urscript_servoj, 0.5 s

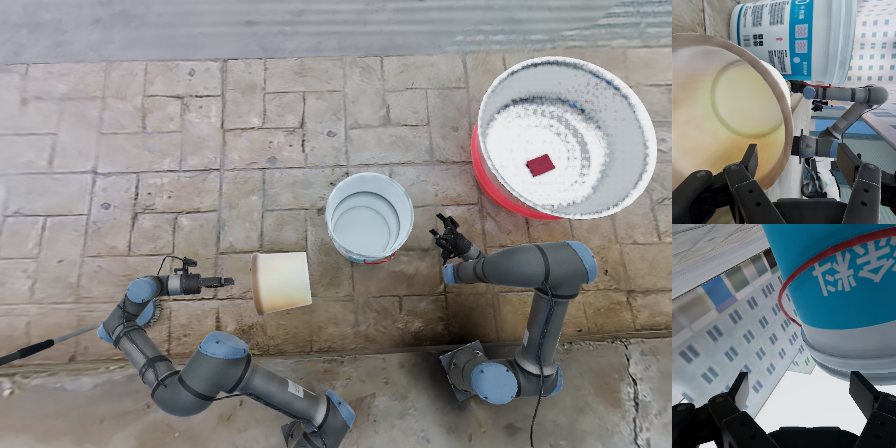R joints -108 -141 -126 -70 -135 41, 550 -427 220, 83 48 27, -55 72 42, 88. L joints -56 -151 -54 -142 52 80, 618 373 263, -29 -94 -19, -5 -18 98, 73. Camera 399 51 1555, 21 -8 -97, -37 -93 0
servoj([-1.8814, -2.4687, -2.2008, -1.2187, -2.3613, 0.7213]) # right
rq_move(0) # right
servoj([-0.9744, -2.6338, -0.9372, -2.4717, 0.9104, 1.4029]) # left
rq_move(42) # left

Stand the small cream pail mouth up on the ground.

servoj([-0.9788, -2.6330, -0.9569, -2.4536, 0.9045, 1.3992]) # left
